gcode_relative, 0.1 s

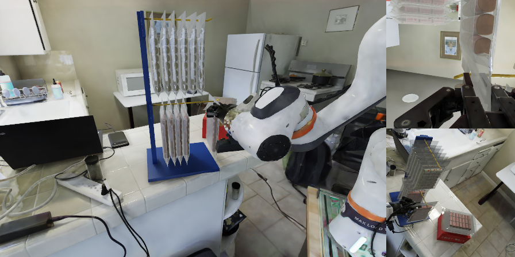R 520 37 252, 69 -72 -5, 72 69 -1, 16. Camera 264 652 466, 46 -78 -42, -86 -51 0

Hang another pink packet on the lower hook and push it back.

G91 G1 X0.4 Y-0.4 Z0.3 A0.0 B0.0 C0.0 S0.1
